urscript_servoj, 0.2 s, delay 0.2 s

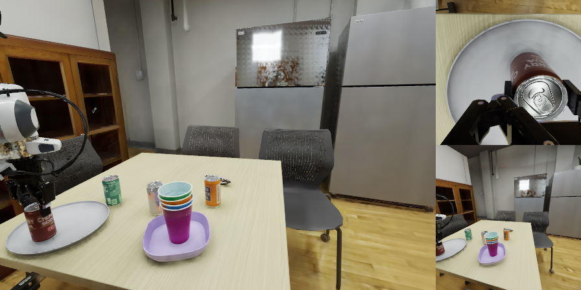R joints 24 25 11 -136 -15 159 47, 396 306 93, 0 0 -100, 0 100 0, 59. Camera 1 -323 420, 94 23 -26, 23 -97 -3
servoj([0.4193, 0.4380, 0.1993, -2.3686, -0.2578, 2.7799, 0.8127])
rq_move(83)

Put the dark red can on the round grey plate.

servoj([0.4249, 0.4464, 0.1940, -2.3634, -0.2613, 2.7847, 0.8165])
rq_move(26)
